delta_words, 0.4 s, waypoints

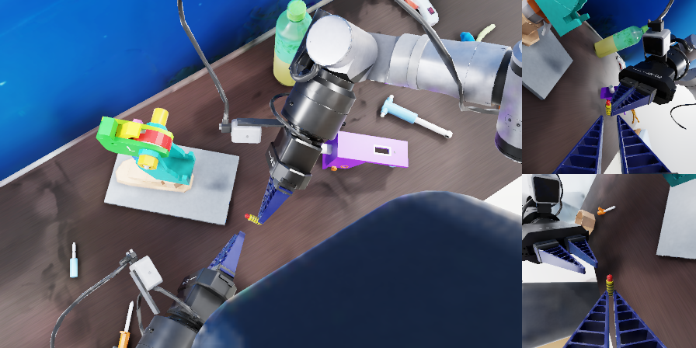R 1 773 166, -48 51 -71, -11 77 63, 8. L -38 758 128, 40 25 88, 43 -90 6, 20. Camera 878, 0 96 29, 100 0 0

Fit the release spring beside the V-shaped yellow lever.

R left 3 up 1 tipaway 0 close 8 L right 2 down 3 away 5 tipaway 0 open 1
